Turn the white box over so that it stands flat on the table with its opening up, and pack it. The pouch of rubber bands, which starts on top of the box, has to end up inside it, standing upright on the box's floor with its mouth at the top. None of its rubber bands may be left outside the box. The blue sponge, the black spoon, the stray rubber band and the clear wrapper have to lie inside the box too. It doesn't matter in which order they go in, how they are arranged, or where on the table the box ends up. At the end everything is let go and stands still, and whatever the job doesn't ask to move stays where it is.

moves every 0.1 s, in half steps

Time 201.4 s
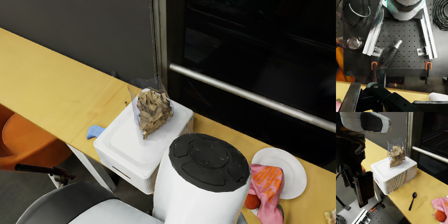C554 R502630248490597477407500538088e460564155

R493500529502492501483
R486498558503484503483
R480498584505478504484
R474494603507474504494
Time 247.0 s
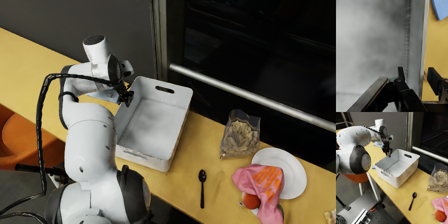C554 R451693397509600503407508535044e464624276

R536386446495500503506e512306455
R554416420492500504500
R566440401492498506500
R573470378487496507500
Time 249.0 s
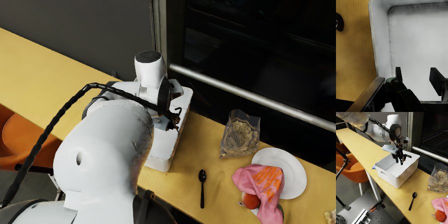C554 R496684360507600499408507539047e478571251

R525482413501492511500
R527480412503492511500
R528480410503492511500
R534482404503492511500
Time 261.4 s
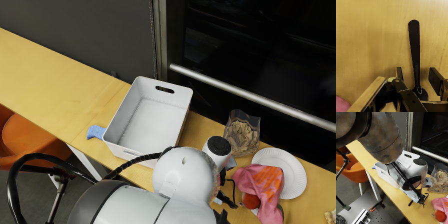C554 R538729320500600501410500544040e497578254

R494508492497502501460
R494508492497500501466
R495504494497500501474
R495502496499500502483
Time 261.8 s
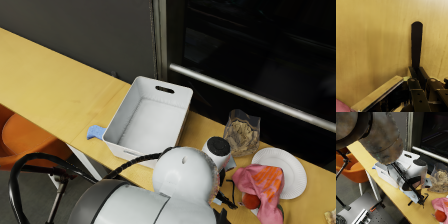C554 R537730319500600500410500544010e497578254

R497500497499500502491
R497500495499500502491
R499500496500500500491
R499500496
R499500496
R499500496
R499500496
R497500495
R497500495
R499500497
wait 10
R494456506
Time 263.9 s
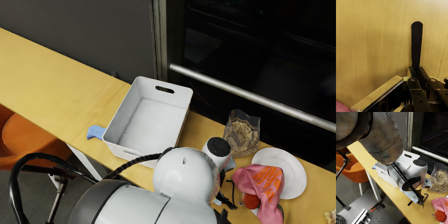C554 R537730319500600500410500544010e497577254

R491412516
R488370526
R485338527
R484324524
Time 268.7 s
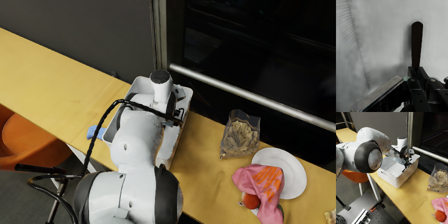C554 R500723399507598517408499539010e481617277

R500500521503504497491
R500500519503504497491
R498500518
R499502516
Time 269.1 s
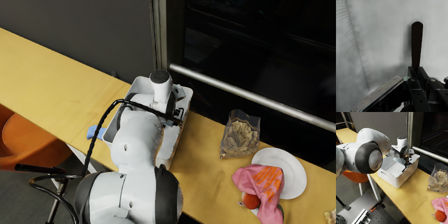C554 R500723400507598518408499540010e481618277

R500500513
R500498508
R501496503
R501496498
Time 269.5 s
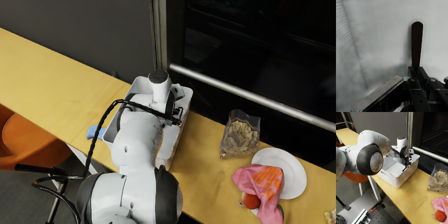C554 R500723402508598519409500541010e481620277

R499496496
R500498494
R500498494
R500498494
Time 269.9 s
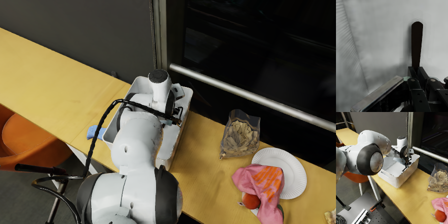C554 R500723402508598519409500541010e481620277

R499498496
R501498496
R501498496
hold
R501496498500500500540
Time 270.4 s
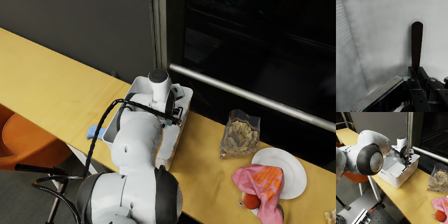C554 R500723402508598519409500541010e481620277

R501496498500500500540
R497466463491496495540
R493438429484494491540
R486410395476490488540
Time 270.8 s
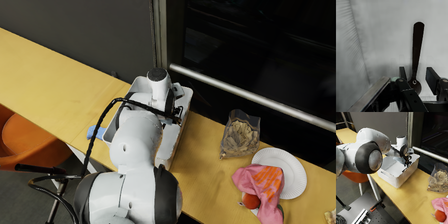C554 R500720399510598516408503539040e480616276

R481392371471490485540
R494392358471490487540
R510400352473490487535
R543434375481494492527
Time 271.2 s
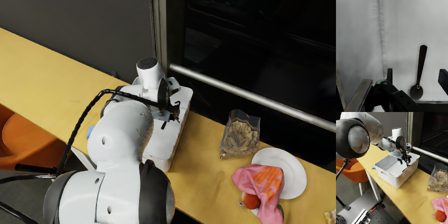C554 R500705384517598504407515534074e477598271

R569466398489494496519
R572490422494494498510
R580502439496494501500
R586506451
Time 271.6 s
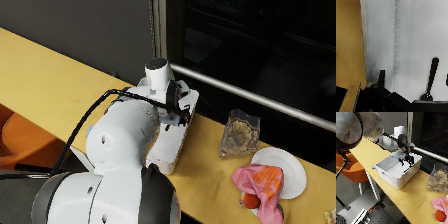C554 R510701374518598498407518533088e479590266

R580504464502494501500
R586502466504494499500
R588500467506494500500
R578500470506494500500
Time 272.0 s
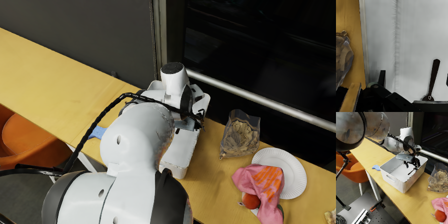C554 R522702369519598498408518533088e483588265

R583498469504494501500
R585498468504494501500
R578498472506494502500
R550454480506494502500
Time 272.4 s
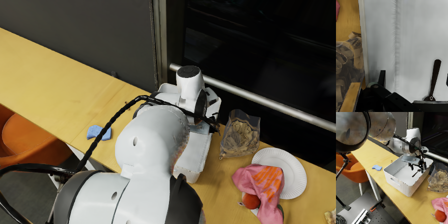C554 R534702365519598497407519533088e487587263

R521412488506494502500
R495372490506494502500
R482348484
R477342474
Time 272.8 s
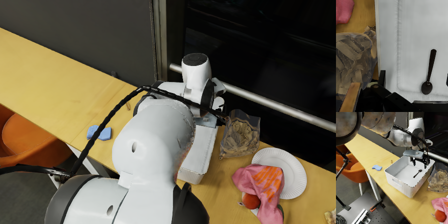C554 R536685366519598500407518533088e488580258

R477346468
R477354466
R480360464
R479362466
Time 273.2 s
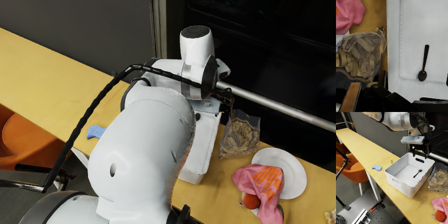C554 R533662362518598500407517533088e486571250

R480362469
R481360473
R482360478
R483360482
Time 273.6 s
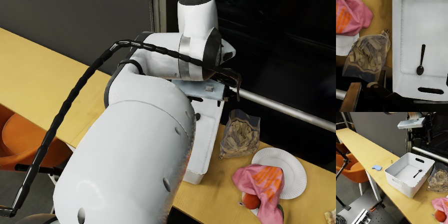C554 R531641357518598499407517534088e485565242

R484360485
R488404492
R494446500
R498486506
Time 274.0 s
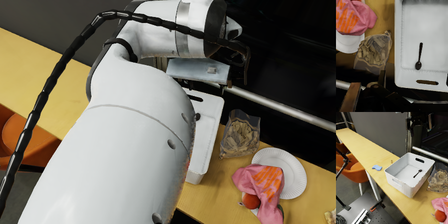C554 R529625355518598500407517534088e485563239

R499506510498494499500
R499510510499494497500
R498508512501494498500
R498506512
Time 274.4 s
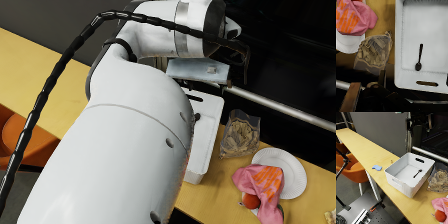C554 R529625354518598499407517533088e484563239

R501504511
R503500511
R503498511
R503498509
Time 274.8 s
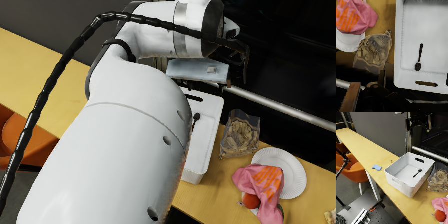C554 R529626355519598499407518531088e484563239

R500498506
R499500504
hold
R489512509498494499500e499506510
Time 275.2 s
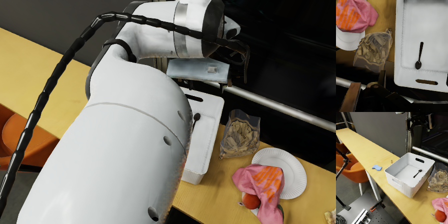C554 R530626356519598500407518531088e484564240

R463538532492480498500e493518529
R421582566487456494500e487538557
R372634603480432490500e480562586
R325688626474408488500e472590611
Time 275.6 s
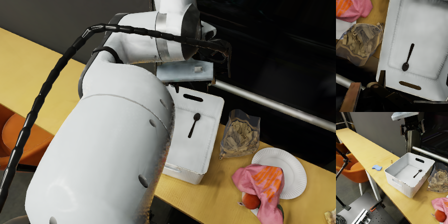C554 R517637364521598499403521507088e482568246

R367652597480430490500e478576590
R344678598479418493500e476596597
R313700591479402500500e474614599
R355646568485422502500e482588572
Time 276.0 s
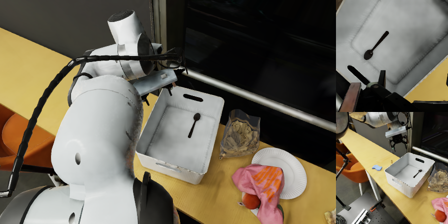C554 R489666378525597498410522461088e477581260

R314678560483414507500e476610576
R287698547483402514500e474628576
R334648536488424513500e482602557
R311666523488422519500e478620556
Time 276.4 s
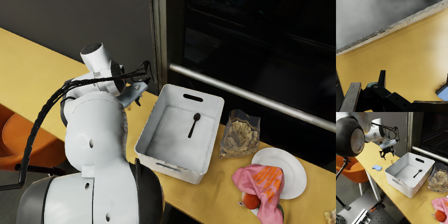C554 R459694382520598499436513425088e472597269

R304664512488418524500e478628550
R286664501491414531500e478636543
R295652491494424532500e479632535
R337620491497440529500e484612524
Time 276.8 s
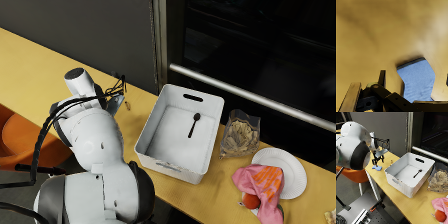C554 R427720379508600499472502404088e467613275

R395574501499460523500e493582517
R448528511502480515500e500548508
R481498519501492509500
R494482519502498507500
